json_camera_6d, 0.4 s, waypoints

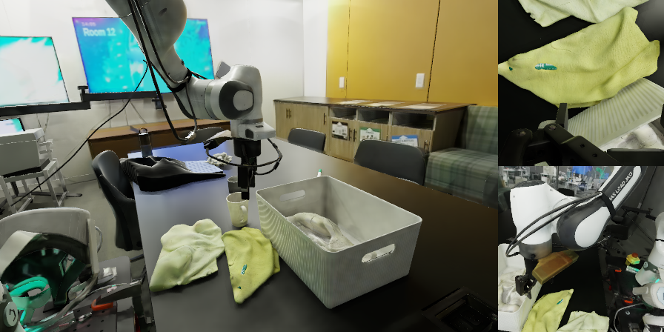R -1 80 797, 2 96 29, 19 -29 94, 88. Camera 517, -6 -95 -30
{"arm": {"position": [-0.001, 0.080, 0.797], "rotation": [-0.982, -0.037, 0.187, 0.190, -0.292, 0.937], "gripper": 0.088}}

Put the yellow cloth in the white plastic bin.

{"arm": {"position": [-0.022, 0.176, 0.828], "rotation": [-0.984, 0.103, -0.145, -0.169, -0.288, 0.942], "gripper": 0.088}}
